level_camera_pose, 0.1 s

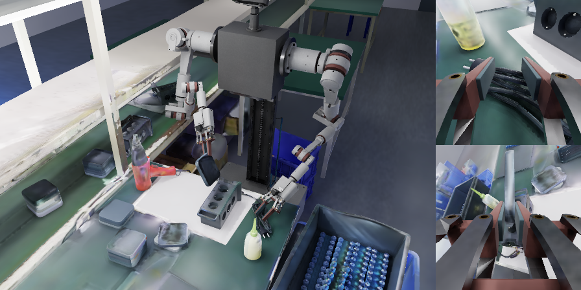R -44 913 1275, 11 57 -81, -80 54 27, 12. L 181 1124 1125, -68 50 -54, -59 6 80, 37. Camera 1166, 0 56 83, 100 0 0
R489728569511557419420554527012 L545781531432550446441506580037

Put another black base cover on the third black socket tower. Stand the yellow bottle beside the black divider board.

R491729570514558420418552524000 L546782535432550447441505581036
